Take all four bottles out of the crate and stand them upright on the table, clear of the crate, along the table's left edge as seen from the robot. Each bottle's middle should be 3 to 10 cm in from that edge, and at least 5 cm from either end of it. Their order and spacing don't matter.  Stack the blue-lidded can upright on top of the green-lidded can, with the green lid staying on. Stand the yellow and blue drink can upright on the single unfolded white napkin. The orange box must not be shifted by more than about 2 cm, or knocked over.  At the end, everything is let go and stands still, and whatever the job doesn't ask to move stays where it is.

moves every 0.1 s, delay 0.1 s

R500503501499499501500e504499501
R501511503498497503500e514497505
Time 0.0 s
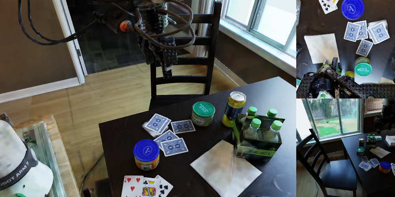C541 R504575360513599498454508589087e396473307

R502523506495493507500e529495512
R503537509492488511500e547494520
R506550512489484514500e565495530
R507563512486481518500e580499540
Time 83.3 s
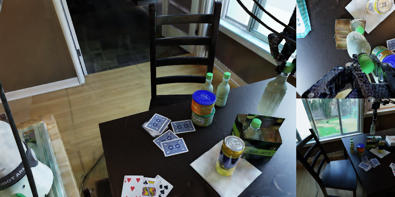C541 R582575358498600500401498515025e467496328

R458496530
R470497521500502498490
R470497521499502498490
R469497523499503498490
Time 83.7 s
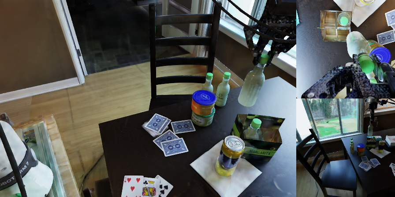C541 R571574367498600501401498514025e460489329

R465497528499503498490
R474497522
R472497523
R471497523
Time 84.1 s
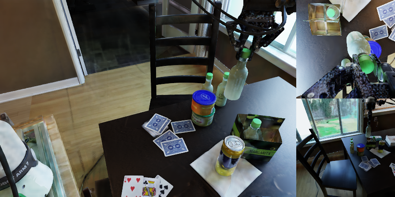C541 R562574374498600501401498515025e453485329

R468498527
R464499531
R463501532
R463502532
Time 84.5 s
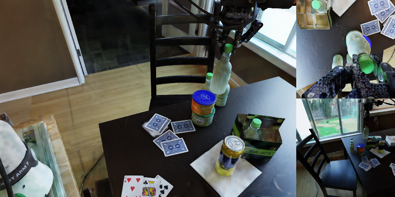C541 R552574382498600501401497515025e448482330

R465507530
R466511529
R467514528
R471521526
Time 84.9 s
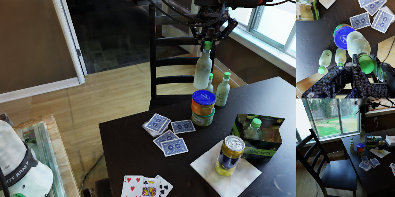C541 R540576392497600501401497515025e442480330

R474526524
R476530522499501498490
R482534520499501497490
R488538519500502496490
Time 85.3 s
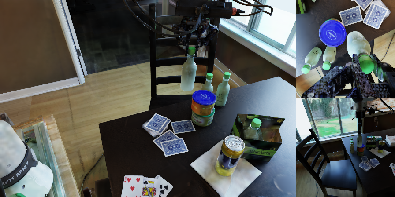C541 R530585399497600501401497515025e440479332

R493540518500502496490
R497544515499502497490
R499547513499501497490
R501546512
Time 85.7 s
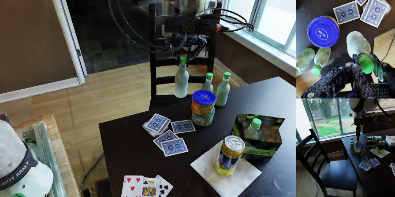C541 R526597402499600502401499516025e441480334

R503545511
R504542510
R506530510
R507525509
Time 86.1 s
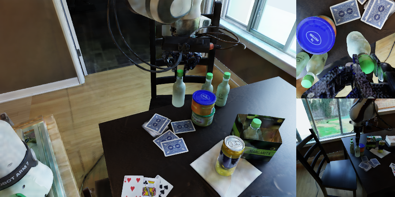C541 R524610403499600502401499516025e446483337

R507521509
R507520508
R506520508
R506518508
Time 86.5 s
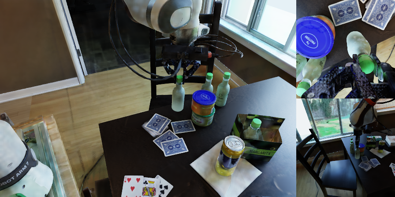C541 R524616403499600502401499516025e449485338

R507516507
R507514507
R507513507
R507510507
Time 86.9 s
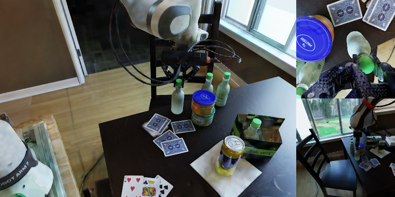C541 R524620404499600502401499516025e451487340

R507508506
R507506506
R506505505498501499533
R504505503497501500533
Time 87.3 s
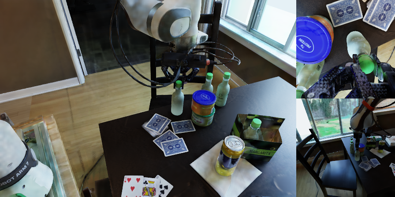C541 R524621404499600502401499516025e451487340

R504505503498501500532
R504505503498501500523
R504505503498501500514
R504505503498501500505
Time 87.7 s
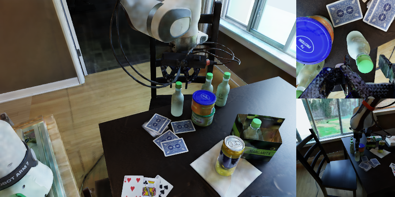C541 R524621403499600502401499516055e451487340

R504505503
R504505504
R503504504
R503503503
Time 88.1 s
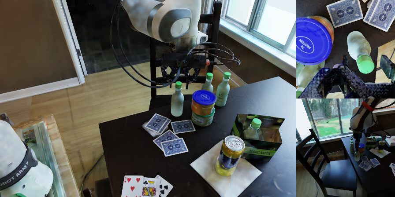C541 R524622404499600502401499516058e452488340

R502502502
hold
hold
hold
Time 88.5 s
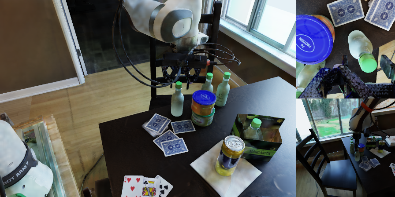C541 R525623405499600501401499517058e453489341

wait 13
R494492495498500502500
R488486491496501504500
R489474490497501504500
R493465491498501503500
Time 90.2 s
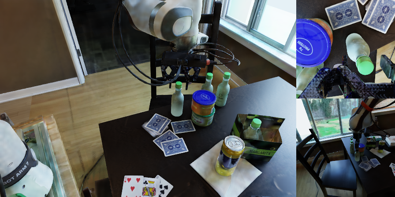C541 R523622403497600498401497517058e452488341

R514456486501501500500
R533452481503500497500
R542462474504500497500
R543474469504499498500
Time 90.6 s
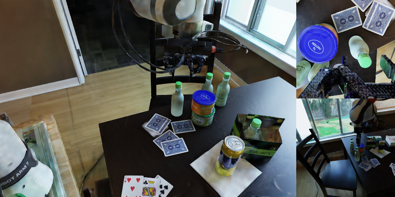C541 R525611400498600496402498518058e448484338

R540485469503498500500
R529494479503498501500
R528497480503498502500
R530500480503498502500
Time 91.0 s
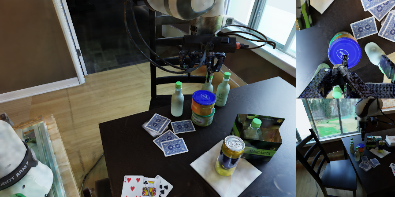C541 R539603388501600498402502518058e448483333

R535502476503499502500
R530504481503499502500
R532506480503499502500
R533508479503498502500
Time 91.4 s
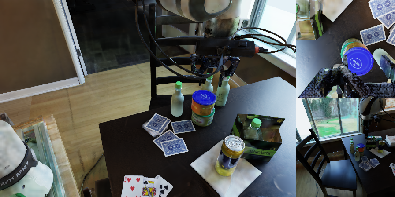C541 R546602380501600498402502518058e451484332

R537508476503498502500
R531508482503499502500
R533510481503499502500
R534511480503499502500
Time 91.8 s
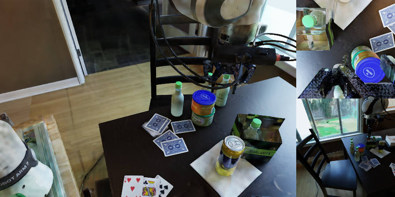C541 R554603371501600498402501518058e455486330

R538512477503498502500
R532511482503498501500
R533513481503498501500
R532514482503499501500
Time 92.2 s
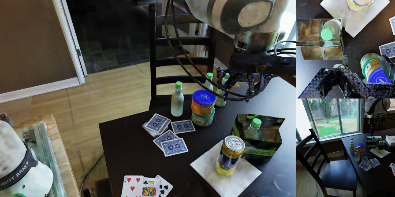C541 R563605363501600498402501517058e459489329

R531514483503499502500
R529513485503499502500
R525512489503499501500
R521512493503498501500
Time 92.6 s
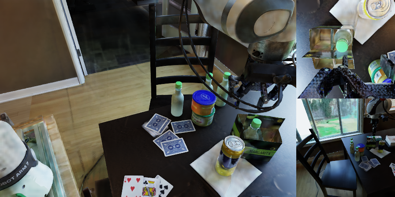C541 R569607357500600497402501518058e464493328

R518512496503498501500
R516512497503498501500
R515511497504499501500
R514511497504499501500
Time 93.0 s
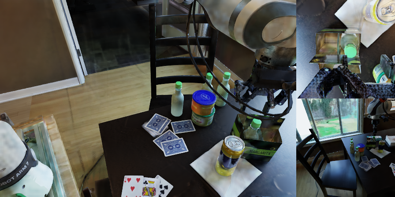C541 R573609354501600497401501517058e466495328

R514511497503499501500
R514511497503499501500
R512510498503499501500
R510508500503499501500
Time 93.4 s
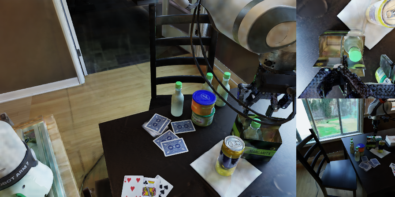C541 R574610353500600497402501517058e468497327

R509507501503499501500
R508505502503499501500
R507505502503498501500
R507505502503498501500
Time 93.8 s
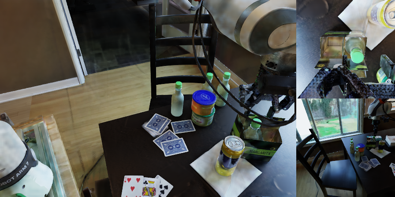C541 R575611352500600497402501517058e469497327

R506505501503499501500
R505504501
R503503501
R501501502
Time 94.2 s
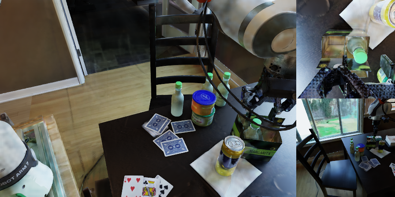C541 R577612352499600500401499516058e470499327

R499499502
R498498502
R498498502
R498499501
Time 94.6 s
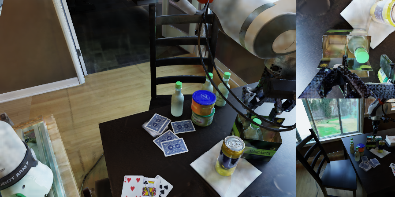C541 R577613352499600500401499516058e471500327

R498499500
R498499499
R498499499
R498499499
R498499499
R498499500
R498499500
R498499500
R498499499
R498499499
R498499499
R498499499
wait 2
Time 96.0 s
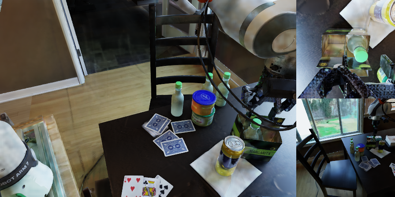C541 R577612353499600500401499516058e471499327

hold
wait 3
R501508501
R501515501
R502521501
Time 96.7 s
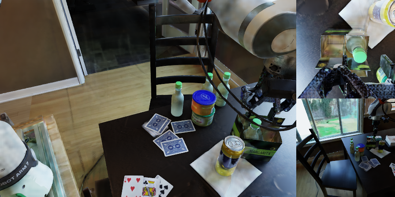C541 R576613352499600500401499516058e470499327

R504525502
R507526503
R508525503
R509519503
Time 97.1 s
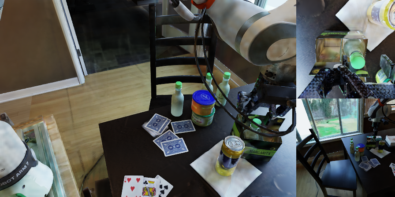C541 R575618352497600500401498516058e471500327

R509514503
R509509503
R509507503
R509506503
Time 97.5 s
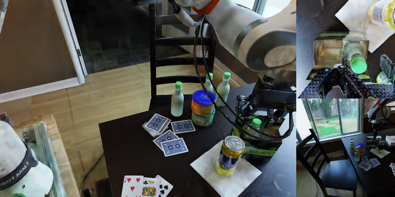C541 R575620352497600500401497516058e472502327

R509506503
R508506502500500498460
R506505502500500499460
R505503502500500499460
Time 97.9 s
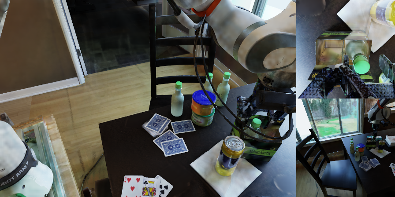C541 R576622352499600500401499516049e473502327

R504501501500500500460
R502499501500500500466
R500499500499500500474
R500499500499500500475
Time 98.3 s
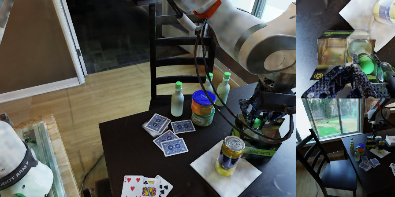C541 R577622353500600501401499516025e474503328

R500499500499500500475
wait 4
R497491498499500501490
R494483497499500502490
R494472497
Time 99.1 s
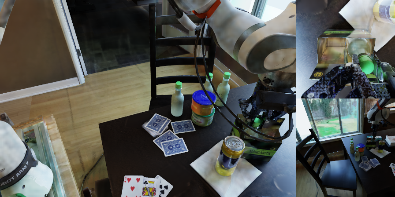C541 R577622353499600500401499516025e473503328

R495462497
R494455497
R494452497
R493452497
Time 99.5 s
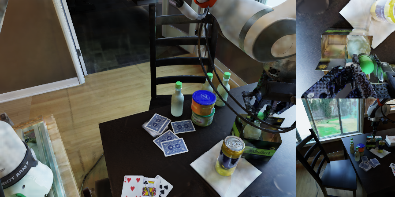C541 R578614353499600500401499516025e472501328

R492454497
R492455497
R492456497
R492455497
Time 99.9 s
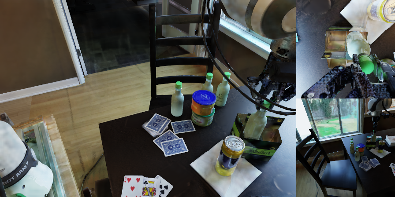C541 R578602353499600500401499517025e468497327

R493454496
R493450495
R493446494
R496448494
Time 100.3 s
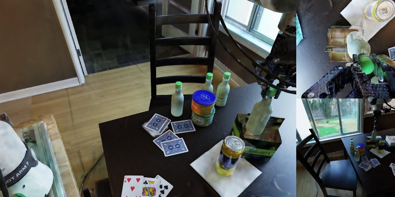C541 R577589353498600500401499517025e465494326

R498452495501499499490
R498467496
R497481497
R495491497
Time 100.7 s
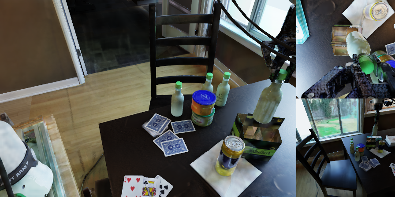C541 R578577353500600500401500517025e463491325

R495496497
R495496497
R495496497
R496496498
R496496499
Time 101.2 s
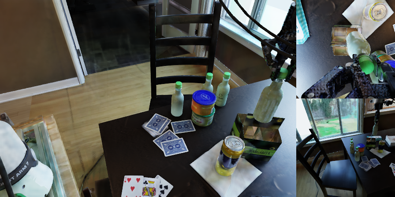C541 R578576352500600499401500517025e462491325

R496496500
R497498500
R497499500
R498501501
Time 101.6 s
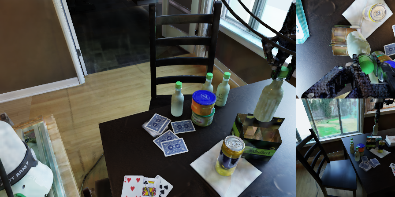C541 R578575352500600500401500516025e462491325

R498502501
R499502501
hold
hold
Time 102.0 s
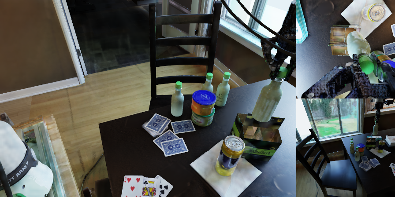C541 R577576352499600500401499516025e462490325

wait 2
R489500504
R476500508
R464503513
R456505517
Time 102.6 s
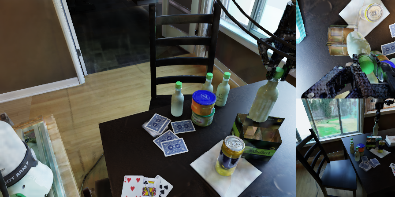C541 R574576352498600500401498515025e459488325

R454507517
R452509516
R451510515499503498490
R451511515499503498490
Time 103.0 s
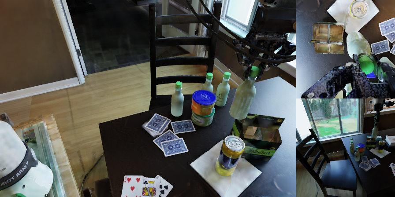C541 R561578357498600501401498514025e451483324

R464507511499502498490
R465507510
R464508511500502498490
R460511513500502498490
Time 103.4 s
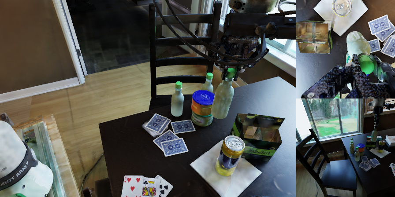C541 R549581361498600500401498514025e442478324

R469508511500502498490
R467507512500502498490
R465507513500502498490
R460509515500502498490
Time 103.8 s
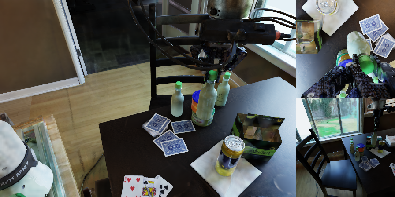C541 R539585363498600500401497514025e436476323

R470506513500502498490
R468507513500502497490
R467508514500503497490
R461510516500503498490
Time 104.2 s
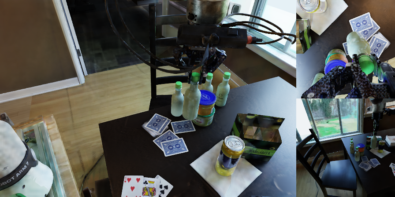C541 R528588366498600500401498514025e430474322

R471507513
R469507513
R468507514500502497490
R463510516500502497490
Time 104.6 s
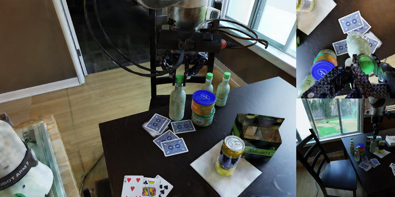C541 R518592369497600500401498515025e424473321

R471506514
R470507514
R468508514
R463510516
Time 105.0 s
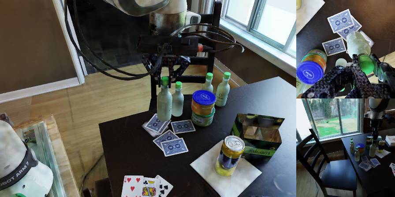C541 R507595373498600499401498515025e419472320

R472507514
R471507516501501497490
R471508518502502497490
R468510520502502497490
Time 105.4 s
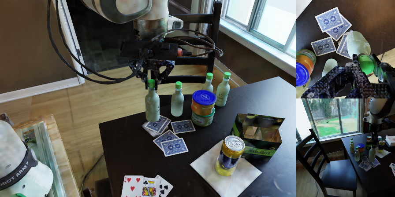C541 R497599376498600499401499515025e415471319

R464513520502502497490
R461515520501501497490
R460516519501501498490
R472510515
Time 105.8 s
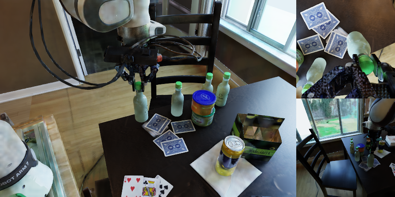C541 R486605380499600500401499515025e412471319

R474512514501502498490
R476514515502502498490
R477514515502502498490
R482518514
